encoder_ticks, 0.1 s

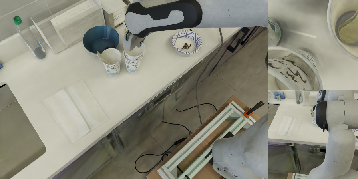R joints 4 10 -3 -119 9 127 26, 566 29 146, -4 12 -99, 25 -96 -12, 3. Camera 173 396 780, 34 -29 -89, -64 -77 1
2092,2165,2017,696,2151,3488,2347,3

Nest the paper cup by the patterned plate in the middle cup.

2090,2192,2022,702,2173,3511,2327,4
